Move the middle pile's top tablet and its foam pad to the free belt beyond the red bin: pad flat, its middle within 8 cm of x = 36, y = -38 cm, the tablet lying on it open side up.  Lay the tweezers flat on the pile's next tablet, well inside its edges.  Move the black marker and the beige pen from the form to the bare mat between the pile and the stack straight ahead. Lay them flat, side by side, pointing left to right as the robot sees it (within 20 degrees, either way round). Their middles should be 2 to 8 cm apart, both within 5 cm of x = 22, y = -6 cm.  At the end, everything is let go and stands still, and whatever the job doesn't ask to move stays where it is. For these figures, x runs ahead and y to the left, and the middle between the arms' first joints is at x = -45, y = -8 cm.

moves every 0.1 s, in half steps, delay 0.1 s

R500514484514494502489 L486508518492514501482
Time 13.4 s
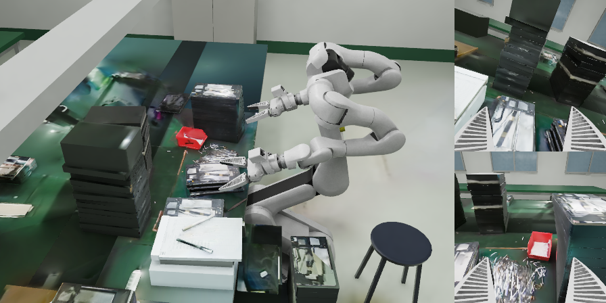C534 R528764720408538510510499600119e679697680 L497763596408538513500468595119e659720586

R499526466527486506489 L472518534482526502481
R498530456531482508482 L464520543478532501472e448562398
R498528456531484508489 L462516544478532501482e437558394
R496528454532484510483 L462514546476532503474
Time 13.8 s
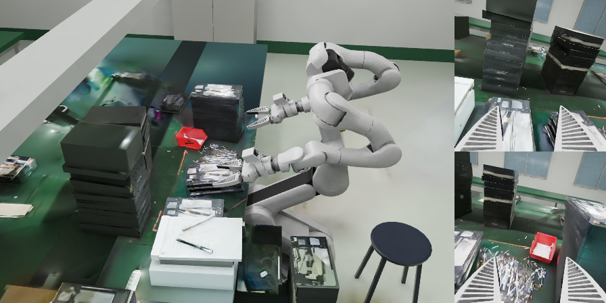C534 R529771712406532507498474596091e679700682 L490768604413540527522483596073e649730572

R496530454532484510489 L461512542474532504482
R496530454532484510483 L459512538474532504473
R496530454532484510489 L459510536474530504482
R495530452532482510483 L458510532472528504473
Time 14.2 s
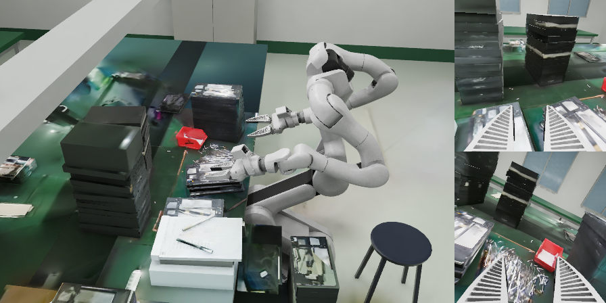C534 R529777704404526504491453588070e679705684 L484770611418544537540498592039e634737557

R495530452531482508489 L458508532472528504482
R495530452532484510483 L458506532472530504473
R495530452532484510489 L457506528471528506482
R495530452530484510495 L457506526471528506500
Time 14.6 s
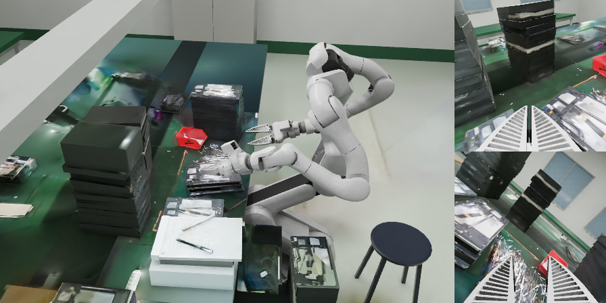C534 R529784694402521498484433573045e676712686 L476772618425550543557516580000e614740544

R495530452530484510500 L459506526472528504500
R497530452532484512500 L456504520471528506500
R498528454532484512500 L456502520471528506500
R498530458530484510500 L456502518471526506500
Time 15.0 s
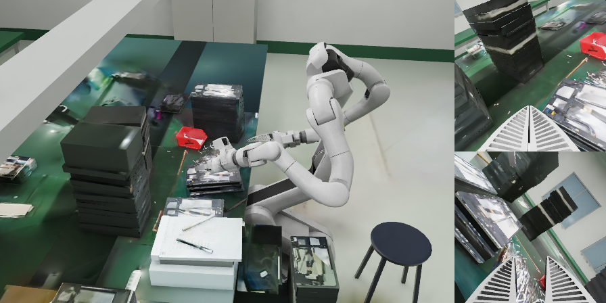C534 R529790684402515490482417553045e674719687 L470775624433557548572532562000e593735534

R499530462532484510500 L454500514471526508500
R499530462532484510500 L456500514473526508500
R499530464532484512500 L456496516473528508500
R499530464532482512500 L456494514473528510500
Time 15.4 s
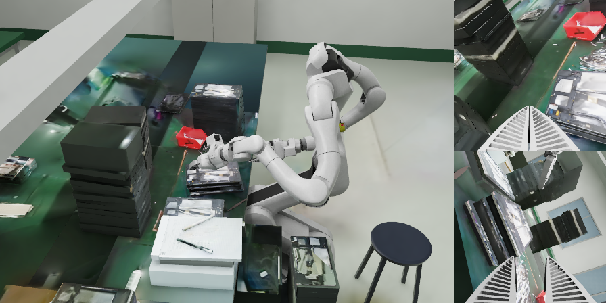C534 R530796676402511481483406530045e671725690 L464777629441564549581543540000e573725530

R497530464532482510500 L453492513473528510500
R493530463530484512500 L456492514473528510500
R491530461530484512500 L451486511473528512500
R481530466525486509500 L453486513475528511500
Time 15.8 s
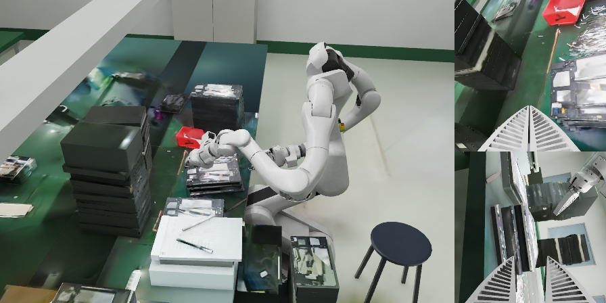C534 R530803667405510471488401506045e667730692 L458780633449571548585552513000e557715530

R472528472521490507500 L454486514477528509500
R480516485511494505500 L458488516477528509500
R490504499 L458486518477528511500
R496500501 L465490521479530509500
